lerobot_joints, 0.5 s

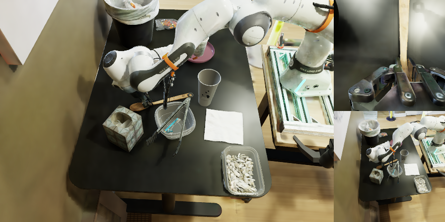R joints 11 74 5 -50 -10 101 -8, 650 143 15, -37 -18 -91, -42 91 0, 20. Camera 493 859 964, 6 -58 -81, -99 -12 1
{"j1.pos": 11.4, "j2.pos": 73.6, "j3.pos": 5.2, "j4.pos": -50.2, "j5.pos": -10.1, "j6.pos": 100.8, "j7.pos": -8.1, "grip.pos": 22}

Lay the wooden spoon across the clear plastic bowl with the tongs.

{"j1.pos": 11.3, "j2.pos": 73.0, "j3.pos": 5.3, "j4.pos": -51.1, "j5.pos": -10.1, "j6.pos": 101.3, "j7.pos": -8.0, "grip.pos": 0}
